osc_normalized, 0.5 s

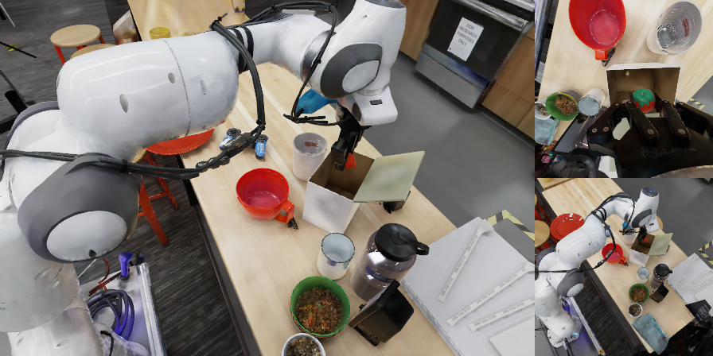R 631 85 190, 0 -1 -100, 87 49 0, 39. Camera 250 -289 697, 29 60 -75, 90 -44 0

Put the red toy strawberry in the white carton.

[0.002, 0.001, 0.000, 0.007, 0.006, 0.009, 1.00]
